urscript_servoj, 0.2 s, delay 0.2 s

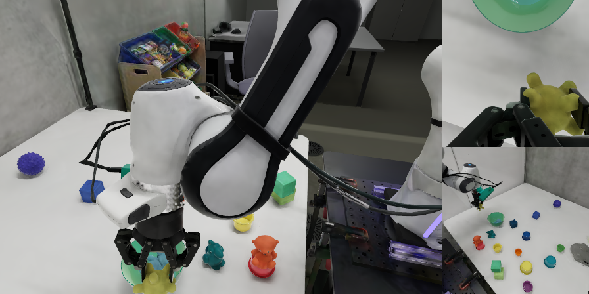R joints 30 28 0 -121 17 156 -92, 529 313 196, 7 18 -98, -95 -28 -12, 44. Camera 349 561 659, 21 -81 -55, -97 -25 0
servoj([0.5249, 0.4819, -0.0019, -2.1140, 0.3004, 2.7292, -1.6040])
rq_move(129)

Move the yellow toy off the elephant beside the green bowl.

servoj([0.1771, 0.7853, 0.3939, -2.1465, 0.5697, 3.1430, -1.9173])
rq_move(246)
